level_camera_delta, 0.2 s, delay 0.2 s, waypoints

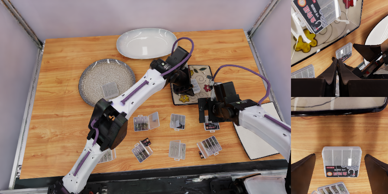R 288 774 243, -2 94 35, 100 0 6, 86. L 200 702 332, 64 76 13, 77 -64 -2, 0. Camera 795, 0 91 40, 100 0 0

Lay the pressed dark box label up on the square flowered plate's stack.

R500506495496500500501 L500504500500500500500
